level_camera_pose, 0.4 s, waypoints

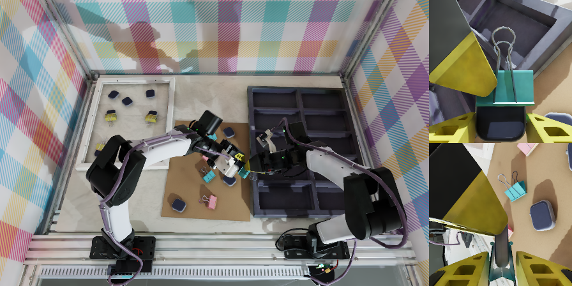R 109 841 400, -86 51 0, 49 83 28, 19. L 73 848 415, 77 61 -18, -57 53 -63, 38. Camera 960, -1 86 51, 100 1 0
R527710350414551500549583528019 L518712354577561482443553437038

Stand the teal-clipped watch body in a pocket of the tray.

R527710350414551501549582528009 L518712354576562482443553438070
